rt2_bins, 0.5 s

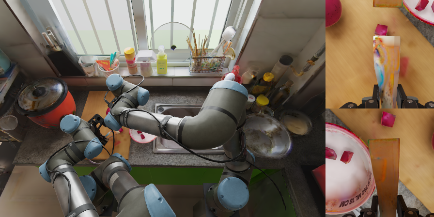R 451 163 291, 14 -8 -99, 67 74 3, 28. L 284 306 262, 23 -16 -96, -62 -78 -2, 25. Camera -132 -39 1187, 56 2 -83, 2 -100 -2

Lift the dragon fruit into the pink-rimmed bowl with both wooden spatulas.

0 129 131 123 126 127 130 255 128 130 123 128 128 130 253
